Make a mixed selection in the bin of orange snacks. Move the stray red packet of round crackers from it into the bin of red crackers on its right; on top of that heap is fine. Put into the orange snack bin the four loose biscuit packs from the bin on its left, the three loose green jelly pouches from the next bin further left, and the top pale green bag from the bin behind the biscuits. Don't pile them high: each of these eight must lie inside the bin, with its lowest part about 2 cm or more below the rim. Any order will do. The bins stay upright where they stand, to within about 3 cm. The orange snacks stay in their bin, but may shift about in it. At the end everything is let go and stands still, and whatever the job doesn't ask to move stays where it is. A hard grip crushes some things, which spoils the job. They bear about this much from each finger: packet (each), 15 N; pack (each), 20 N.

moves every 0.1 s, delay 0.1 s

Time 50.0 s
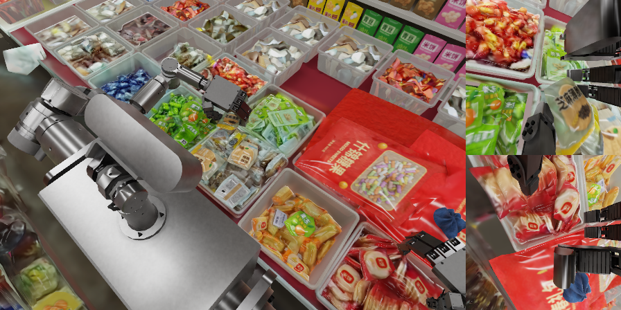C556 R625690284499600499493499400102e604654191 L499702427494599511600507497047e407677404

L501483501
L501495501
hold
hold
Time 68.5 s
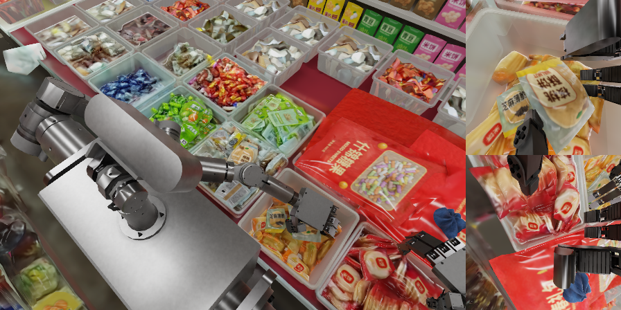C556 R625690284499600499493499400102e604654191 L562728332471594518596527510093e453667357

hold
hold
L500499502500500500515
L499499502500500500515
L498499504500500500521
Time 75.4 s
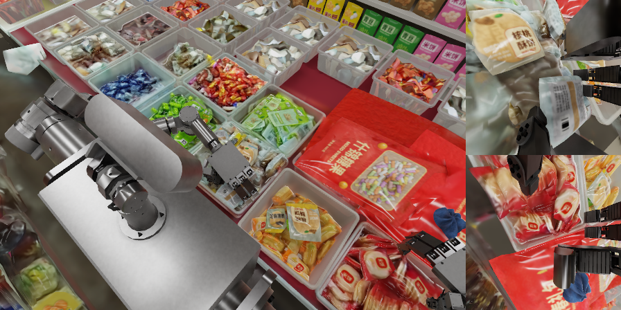C556 R625690284499600499493499400102e604654191 L504715359499600510590505457074e404685391

L500496500
L500491500
L500486500
L500483500
L501477501
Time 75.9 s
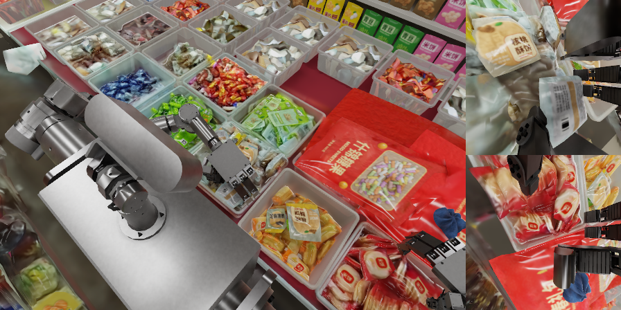C556 R625690284499600499493499400102e604654191 L504709358499600509590505457074e404684393

L501471501
L501482501
L500495501
hold
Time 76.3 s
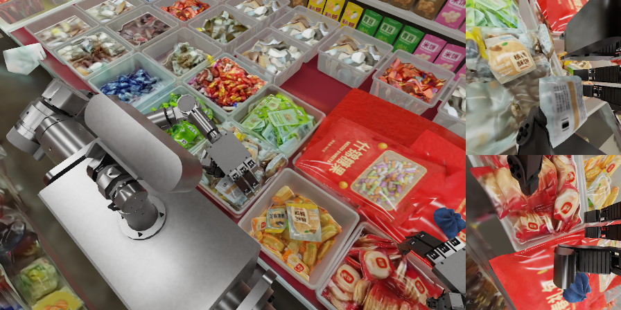C556 R625690284499600499493499400102e604654191 L504701358499600509590505457073e407683395

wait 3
L514499486501497501500
L527497473501494503500
L533492466502491504500
L535489465503489505500
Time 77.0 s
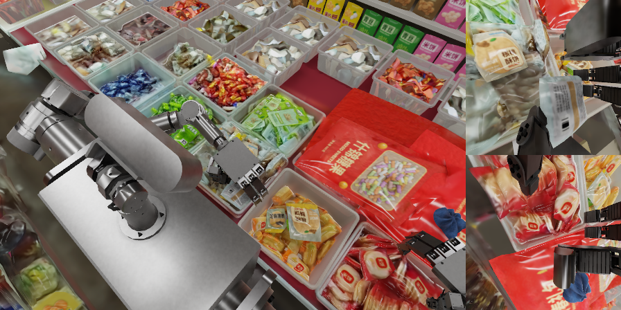C556 R625690284499600499493499400102e604654191 L513701350492599510593511466073e413682392

L534489468504489505500
L533490472504490505500
L540499474503489505500e539496467
L547508475501487506500e540496457
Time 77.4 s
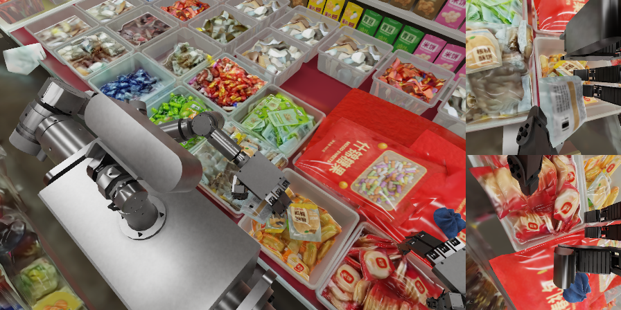C556 R625690284499600499493499400102e604654191 L525698339483598512596519480074e426681385

L544511472501487505500
L541509470502487502500
L537510468502488501500
L533513467502489500500
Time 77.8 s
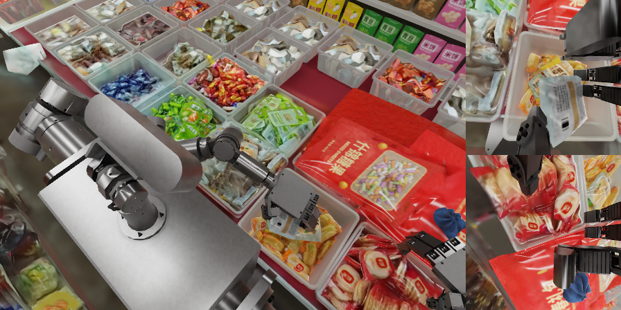C556 R625690284499600499493499400102e604654191 L546704326474596510597525502074e441678365

L527523471502489500500e511494450
L523532474502489501500e508493452
L513535483501493501500
L506531493
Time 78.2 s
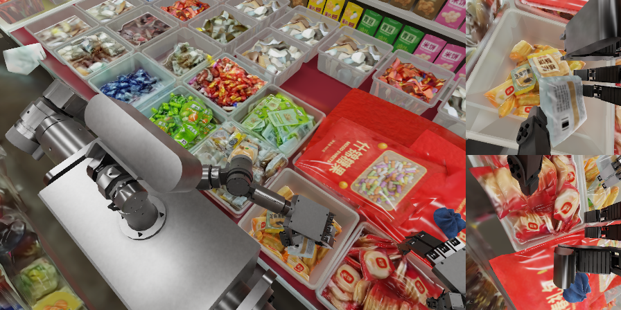C556 R625690284499600499493499400102e604654191 L555715315473596508595526516074e445676350

L502524499
L500517500
L501508500500500500514
L500502500500500501514
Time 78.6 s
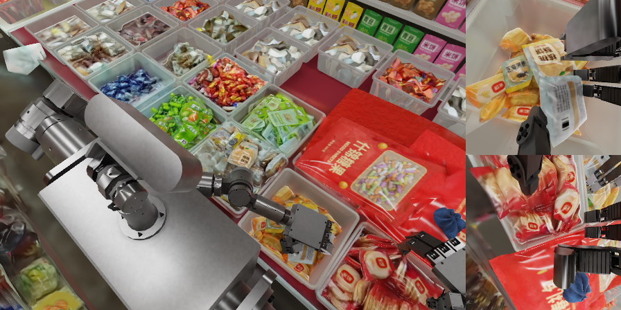C556 R625690284499600499493499400102e604654191 L555724315472596508595526516073e445675349

L500499500500500500513
hold
hold
hold
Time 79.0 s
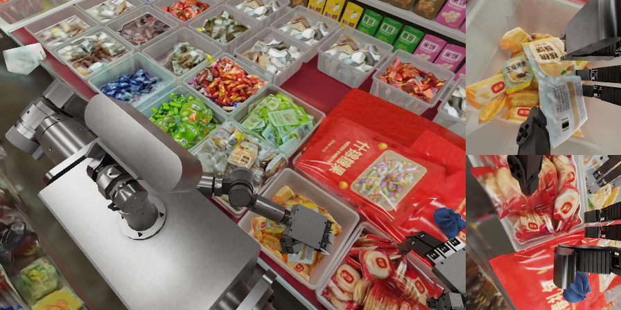C556 R625690284499600499493499400102e604654191 L555724315472596509595526516077e445676349

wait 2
L496499502500499501525
L492496503501498502525
L494498502501499502510
L498500501
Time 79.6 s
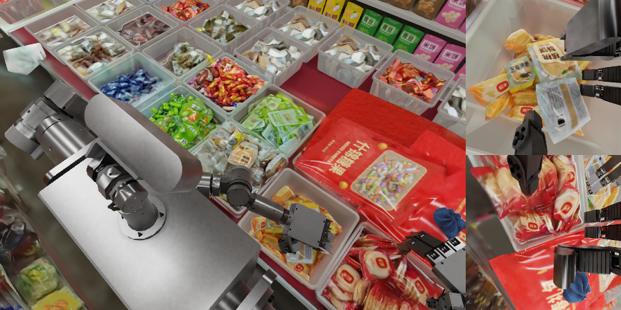C556 R625690284499600499493499400102e604654191 L554722316471595509594527518095e444676348

hold
hold
hold
L500483500
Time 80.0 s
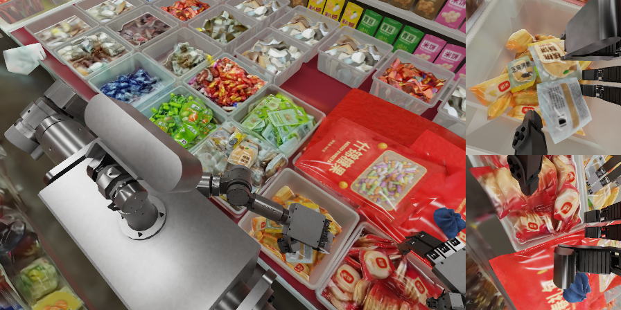C556 R625690284499600499493499400102e604654191 L554722316470595509594528518096e444676347

L500466500
L499450506499497499500
L496442512498494500500
L491456532496491499507
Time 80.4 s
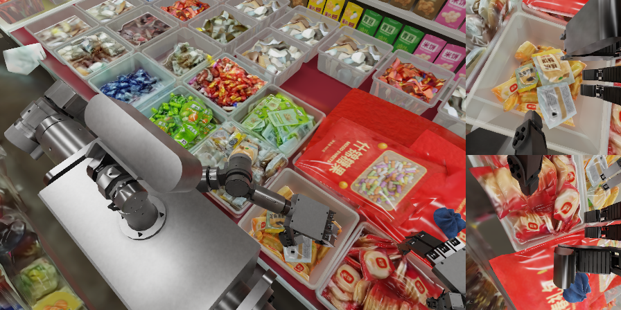C556 R625690284499600499493499400102e604654191 L553703319470595506593528522096e443677346

L486472549493489499507
L480489558494488494507e473525505
L477497559497488488505e459532504
L468504555501487485507
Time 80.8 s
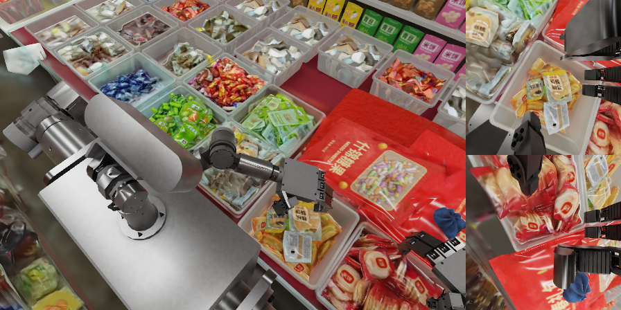C556 R625690284499600499493499400102e604654191 L545695340480598493591521535104e434683347

L463502552505485481505
L462504545505482485505e436523484
L463505540503481489500e447511467
L472505529501484494500
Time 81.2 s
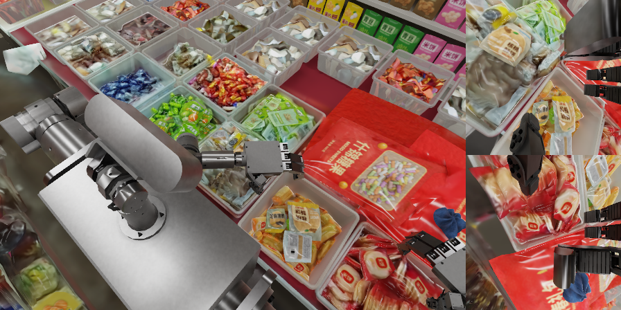C556 R625690284499600499493499400102e604654191 L530695360505600498582497558110e412693343

L480504520500487498500
L490503509500493500500
L498501502
hold
